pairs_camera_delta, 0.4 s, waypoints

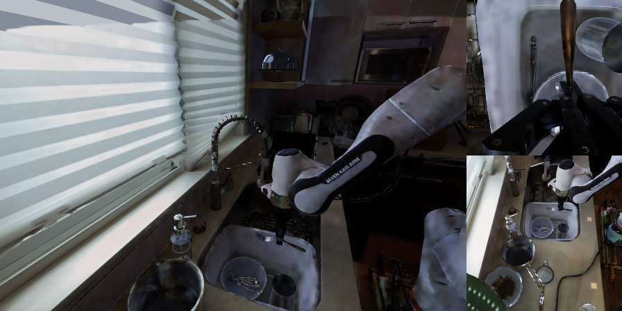R 168 307 740, 1 93 38, -30 37 -88, 7. Camera 836, 0 -93 -37

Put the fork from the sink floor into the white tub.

position x=-96 y=+93 z=+22 rotation rx=-2.9 ry=-1.0 rz=-7.4 grip=-6
